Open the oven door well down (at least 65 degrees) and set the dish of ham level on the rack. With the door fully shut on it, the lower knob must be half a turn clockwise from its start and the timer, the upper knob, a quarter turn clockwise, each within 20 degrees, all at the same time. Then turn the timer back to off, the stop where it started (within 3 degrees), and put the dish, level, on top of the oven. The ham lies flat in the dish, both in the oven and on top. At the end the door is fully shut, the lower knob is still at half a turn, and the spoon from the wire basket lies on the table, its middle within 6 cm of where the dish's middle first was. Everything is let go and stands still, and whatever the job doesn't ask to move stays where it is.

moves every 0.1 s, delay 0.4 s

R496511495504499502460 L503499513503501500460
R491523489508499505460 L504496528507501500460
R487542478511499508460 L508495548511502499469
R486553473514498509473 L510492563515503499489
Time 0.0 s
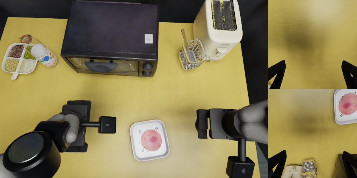C574 R550614254498600504400498503083e611549192 L458628254497600499500499400083e405540204

R482554474521497511489e492472484 L512493567516503499500e512512525
R478555476527496513500e495495483 L514494565516503499500e514513525
R474560468527494514500e498518486 L513491567516503499500
R471561463524494515500 L515490566516503499500
R476551467517496512500 L511492553513502499500
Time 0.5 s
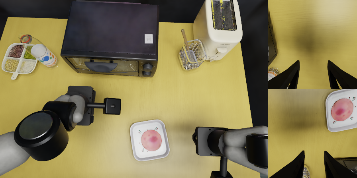C574 R544630246487598518401487501027e611545187 L462627274500599515497515401044e408544210

R481539471509498509500 L509497537509502499500
R490516491505499505500e497516502 L504497520505501499500
R495505498502499502500e497504505 L499497511503500500500
R499499503 L498497505
R499497508 L497498504
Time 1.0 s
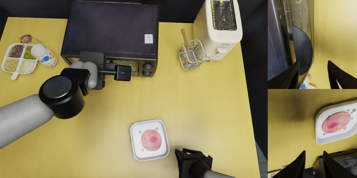C574 R534655233469582548405471489027e610553183 L469624301503593536493536407044e414550220

R499500502 L497497504
L497497504
L498497503
L498498503
L498499501
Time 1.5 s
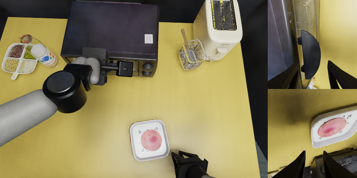C574 R533655233468581549405470487027e609555183 L470624302504593536493536407044e415551221

L498499501
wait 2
R496510505 L496506503500498500500
R492519511 L492512506
R489524515500499500500 L493517504
R488527511 L500517500
R491524506 L504514499
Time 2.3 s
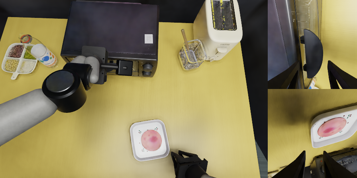C574 R533656234468581549405470487027e609558184 L469624303503592538493538408044e415552221

R493518503 L504513500
R495515501 L502513500
R497515502 L503513500
R497509500e496505505 L503508500
R498503498e498500504 L503504499
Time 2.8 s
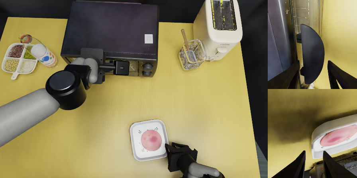C574 R529668240468581550405470486027e606570187 L466631305502592538495538408044e416555221

R498499498 L503501499
L503501499
L503501499
L502501499
L502501499
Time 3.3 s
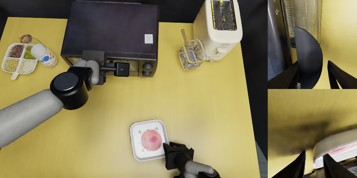C574 R529671240468581549405471487027e605573188 L466633305502593538495538408044e416557222

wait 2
R500500499500499500472 L501502491504499500500
R500500500500499500472 L500505482507499500500
R500500500500500500485 L498511473509500500500
L494518468509499500500
L494525464510499500500
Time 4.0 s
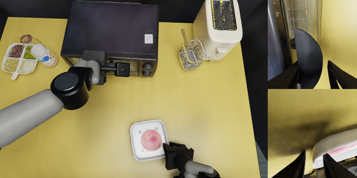C574 R528671240468581549405470486014e605573188 L467633306503591541495541409044e416557220

L494528464511499500500
R501489501 L494532465511499500500
R501479502 L494536465510499500500
R506464515500505500496 L495540466510499500500
R513458528501511499496 L495542467510499500500
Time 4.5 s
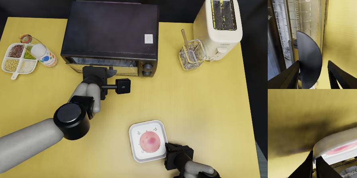C574 R528671240467581549406470486004e605571188 L468634297505576565496565424045e411563213

R516453536502513499496 L495544470509499500500
R516452538502514499496 L496543473507499500500
R515458535502512499496 L496540479507499500500
R512465529502509499496e500474506 L497539483507499500500e510540474
R508482515501505499496e498482506 L498534488506499500500e511539472
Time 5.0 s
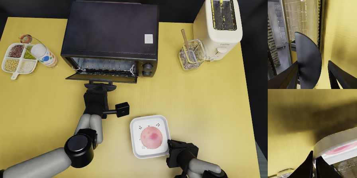C574 R531654247473582551405469499004e607561189 L467648286506554584497584446045e410578203

R504491509 L500534486504499499500
R502498504 L500526487
L500514492
L499505497
L499503498
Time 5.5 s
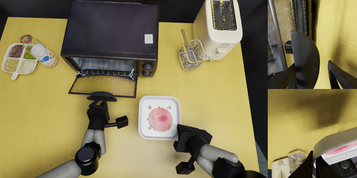C574 R535642257479581556405470508004e608552190 L465661281505541591498591459045e414591195

L499504498
L499503498
L499503498
L500503498
L500503499
L500503499
L500502499
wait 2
R489500510
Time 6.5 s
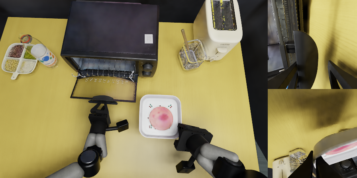C574 R535642257480581555405470509004e608553191 L466663280505542591499591458045e415593193

R479499519
R462496532
R454495538 Le501509487
R447494540 Le502511483
R446495536e469533536 L501501497
R444498530
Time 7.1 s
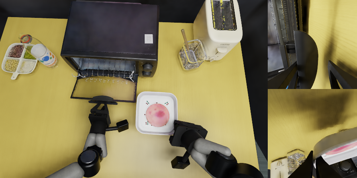C574 R529643263481582554405471511004e605559196 L466663280505542591499591458045e415594193

R443499527 L500497501
R442499524 L499498501e503510483
R442501521 L498498502e504513479
R449502525 L499501499
R456503530
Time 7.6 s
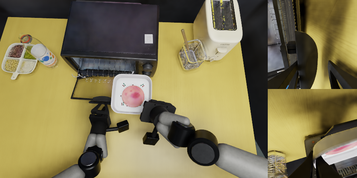C574 R505644280481581555405471510004e591575212 L466664280505543590499590457045e415596189

R472503536 L501498501
R480502538 L500498501e505510484
R488502538 L499499501e506511482
R493501539
R495500537
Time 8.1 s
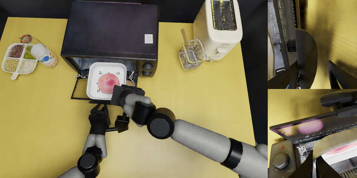C574 R484647293481582554405471510004e572585223 L466664279505543590499590457045e416599185

R496500534 L499498502
R495502522 L499499501e505508488
R496502513 Le506509486
R497501505
R499499503
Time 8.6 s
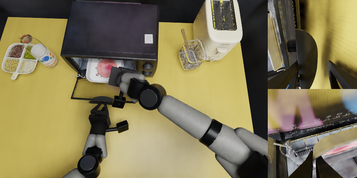C574 R483651312481582554405471511004e560585229 L466664279505543590499590457045e417601181

R500499502501499500520 L499498502
R500499502501499500520
R500499502501499500516
hold
hold
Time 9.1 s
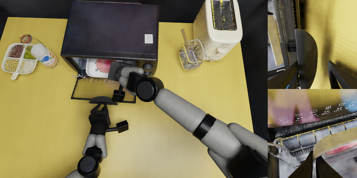C574 R482651314480581555405470510014e557584231 L466664279505543590499590457045e418603179

hold
hold
R502493495
R504487489
R509482482
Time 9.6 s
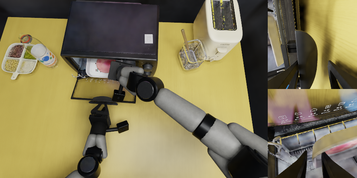C574 R481651314479581556405470509022e559584230 L466664279505543590499590457045e418603178

R517485478
R533488470 Le504505492
R547489466e553493477 Le505506491
R559499467506501491531e553491472 L501502498
R561507470512502484531 L501501499
R552515473517502480519 L499488502496500501500
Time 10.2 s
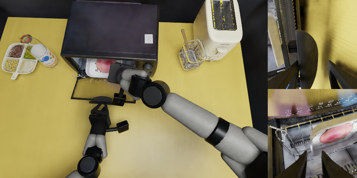C574 R484640306477579556406468507022e569582226 L465664280505543590498590457045e418603178

R543515480520501479500 L500477504491500501500
R536514487520501478500 L499466510489500501500
R530514488518501479500 L498459517490500501500
R521514494514501480500 L499456524488501501500
R514516496510501480500 L499456527486501501500
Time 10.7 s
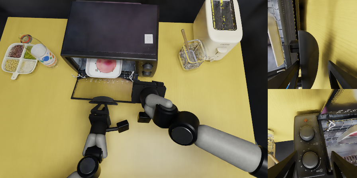C574 R509641295497566575400493503053e586578217 L466662278505551586499586449045e417601178

R501513500505501481500e480499516 L498457531484500501500
R490510501502500484500e475496522 L498460533483500501500e494470544
R487506506501500485500 L498465535483500501500e499471546
R488503510502501486500 L498467538483500502500
R487508505500500485500e470498518 L498474539486500501500
